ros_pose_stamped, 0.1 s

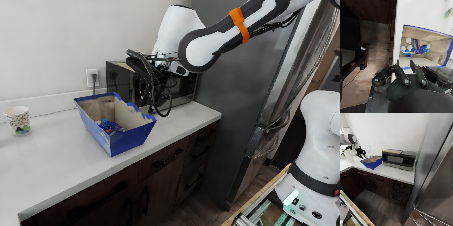R 472 367 238, 23 11 -97, 94 22 25, 40. Camera -27 661 496, 70 -57 -43, -58 -80 13
pose: {position: {x: 0.4721, y: 0.3667, z: 0.2379}, orientation: {x: 0.615, y: 0.778, z: 0.116, w: 0.055}}
gripper: {position: 0.0402}

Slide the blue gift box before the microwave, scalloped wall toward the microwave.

pose: {position: {x: 0.4597, y: 0.3984, z: 0.2103}, orientation: {x: 0.641, y: 0.749, z: 0.129, w: 0.111}}
